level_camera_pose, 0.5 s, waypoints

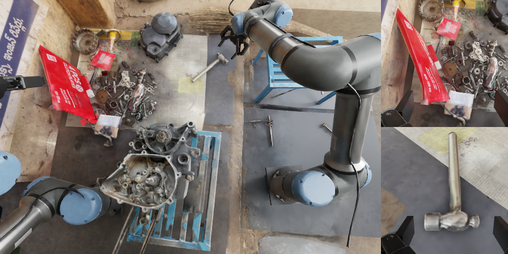R 150 920 577, -55 69 -47, -65 -1 76, 87. L -474 532 251, -1 88 48, 100 -1 5, 88. Camera 1119, -2 98 21, 100 2 0
R537730394445569453435499576087 L381633313499588548600499505088

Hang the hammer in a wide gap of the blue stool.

R534737391445569453435499576087
